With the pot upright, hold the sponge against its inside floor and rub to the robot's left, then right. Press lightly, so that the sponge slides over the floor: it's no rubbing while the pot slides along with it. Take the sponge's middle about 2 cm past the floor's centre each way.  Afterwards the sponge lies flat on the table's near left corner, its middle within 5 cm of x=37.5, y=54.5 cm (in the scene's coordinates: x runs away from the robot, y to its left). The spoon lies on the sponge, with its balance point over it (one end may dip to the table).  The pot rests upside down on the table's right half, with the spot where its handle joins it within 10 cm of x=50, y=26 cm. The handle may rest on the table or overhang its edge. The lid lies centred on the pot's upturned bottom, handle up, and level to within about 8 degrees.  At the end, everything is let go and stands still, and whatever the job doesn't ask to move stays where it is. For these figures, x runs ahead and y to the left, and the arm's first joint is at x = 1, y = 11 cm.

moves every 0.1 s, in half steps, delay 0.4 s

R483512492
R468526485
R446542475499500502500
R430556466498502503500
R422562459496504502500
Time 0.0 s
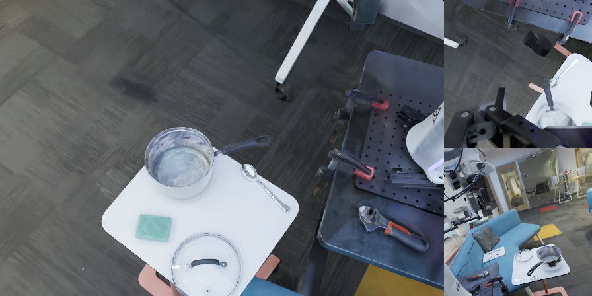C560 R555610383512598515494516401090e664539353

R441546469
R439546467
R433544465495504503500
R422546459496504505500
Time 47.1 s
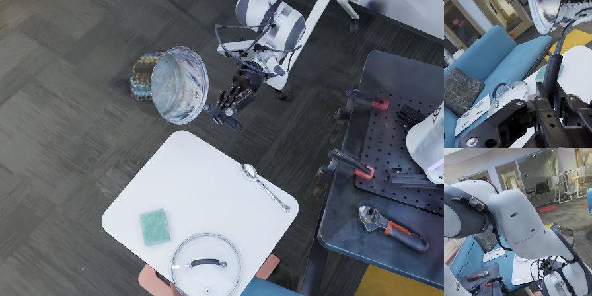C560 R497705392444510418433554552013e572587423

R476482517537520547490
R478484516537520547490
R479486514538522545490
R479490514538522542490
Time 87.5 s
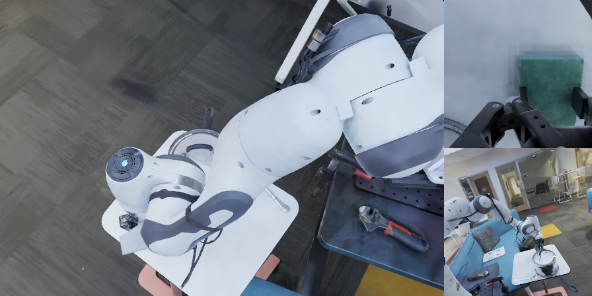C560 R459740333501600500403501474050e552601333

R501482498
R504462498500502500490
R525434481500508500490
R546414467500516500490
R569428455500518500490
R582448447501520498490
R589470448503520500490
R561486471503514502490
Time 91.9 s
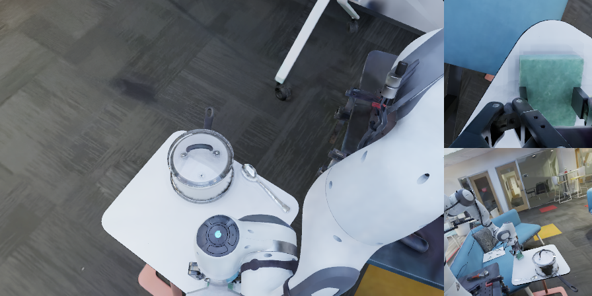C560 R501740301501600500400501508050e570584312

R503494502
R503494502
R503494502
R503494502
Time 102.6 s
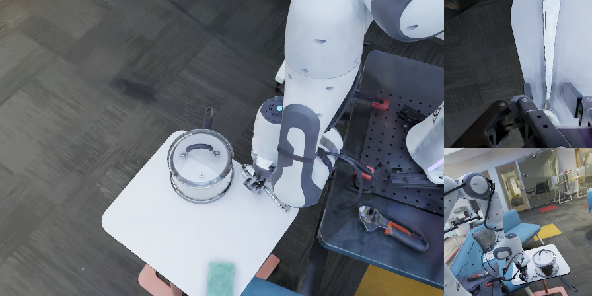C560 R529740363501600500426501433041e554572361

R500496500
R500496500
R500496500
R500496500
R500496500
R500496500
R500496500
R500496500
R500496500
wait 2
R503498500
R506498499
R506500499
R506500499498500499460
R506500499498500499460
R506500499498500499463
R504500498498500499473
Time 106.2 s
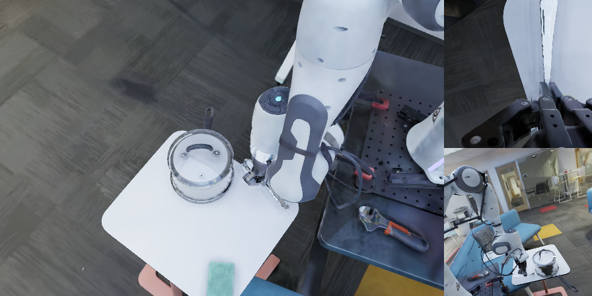C560 R527727360501600500419501441006e562562355

R460502444503530500495
R448506434503534500495
R450508443503528502495
R449514439504528501495
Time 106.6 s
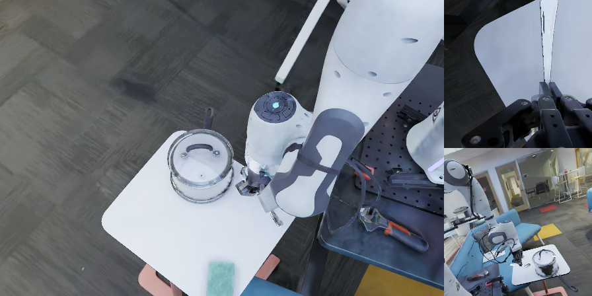C560 R524719347501600499412501453006e571555342

R447518438506528502495
R440522430506532502495
R445524444506526502495
R445524441507526501495
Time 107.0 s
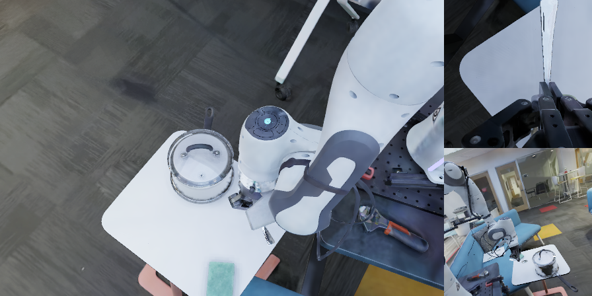C560 R520717336501600498406501465006e574555335

R443526440507528501495
R436524432507530501495
R444524446507524501495
R444524448509524502495
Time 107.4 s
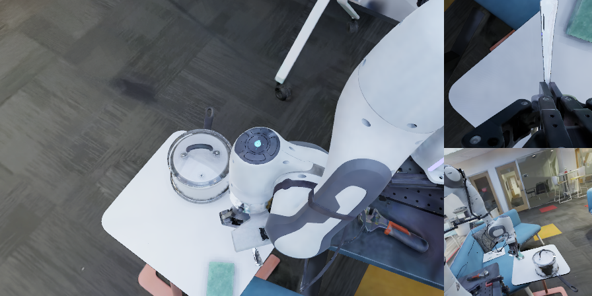C560 R516717325502600497403501478006e577557328

R446524455509522502495
R447524458509522502495
R450524463509518502495
R454524471509516502495
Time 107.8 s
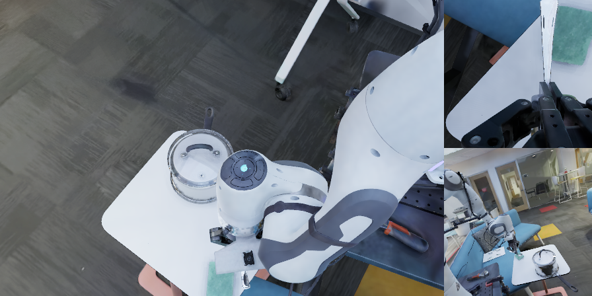C560 R511717314502600496400502490006e578560323

R460524483510512503495
R462524490510510503495
R465522493510508503495
R468522492509508502495
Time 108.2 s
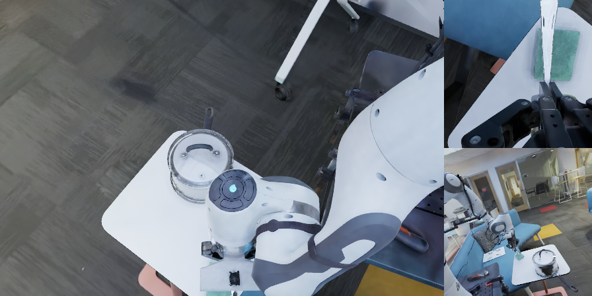C560 R507717306502600496400502500006e579563319

R468520492509506502495
R468520492509506502495
R468520492509508502495
R470522497509506502495
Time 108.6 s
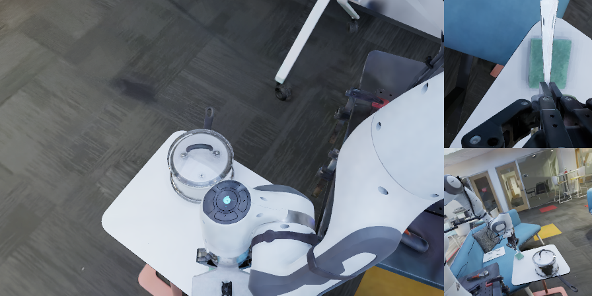C560 R505717303502600496400502504006e579565317

R473522502510504503495
R475522509510502503495
R477522510510502503495
R477520510508502503495
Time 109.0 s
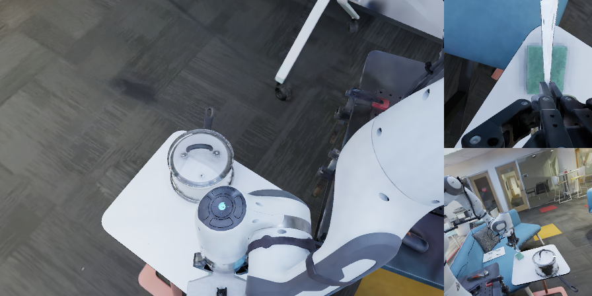C560 R504717300502600496400503507006e579566316

R477520510508502503495
R481518508508502503495
R485514506
R492508501
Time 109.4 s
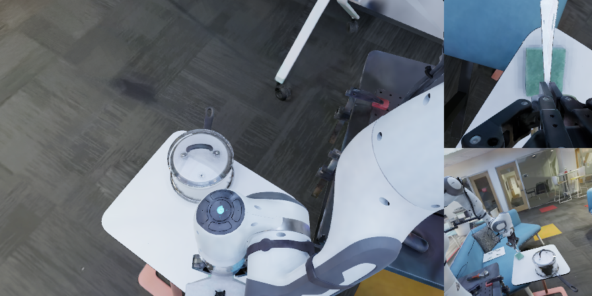C560 R503717300502600497400502507006e579567315

R496502499
hold
R500496500
R502496501
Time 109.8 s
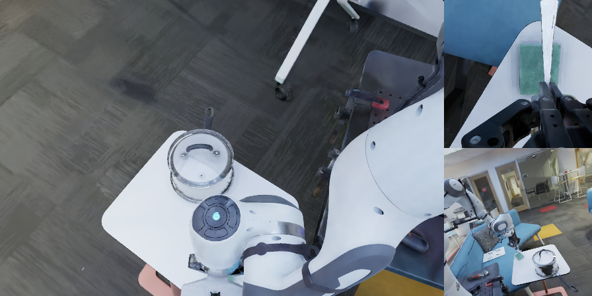C560 R501720301501600500400501508006e578570314

R502496501
R503496500
R503496500
R503496500
R503496500
R503496500
R503496500
R503496500
R504496501
R504496501
R504498501
R504498501
R504498501
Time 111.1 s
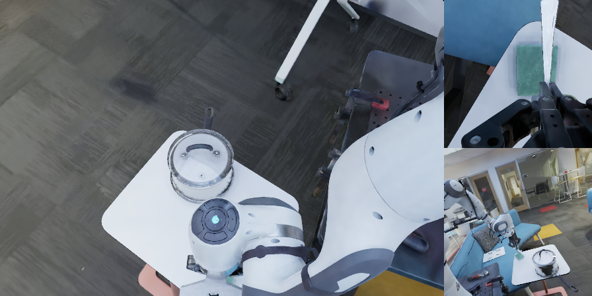C560 R500720301501600501400500508006e578570313

hold
hold
hold
hold
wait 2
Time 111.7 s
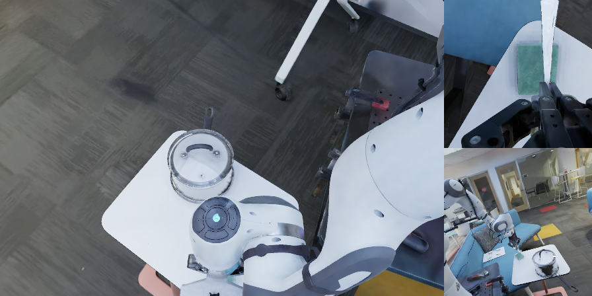C560 R500719301501600501400501508006e578570313

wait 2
R500516500
R500530500
R500548500
R499560502
R495566503
R489558501
R483552499
R479546494
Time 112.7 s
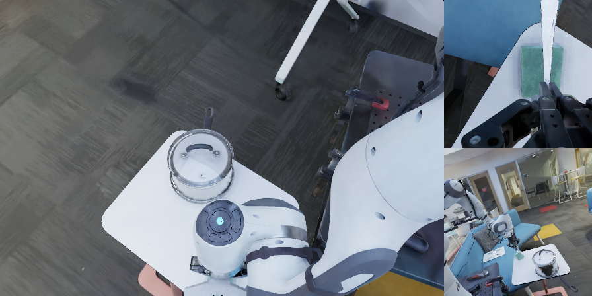C560 R502722301501600501400501508006e578571313

R479542494
R479538494
R481538495
R481540495
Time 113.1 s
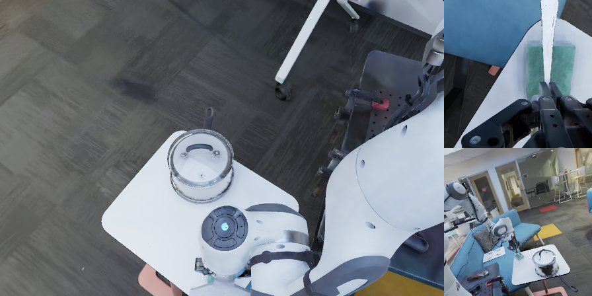C560 R504728302501600502400501508006e576574312

R481542495
R481538495
R481532495
R482526494
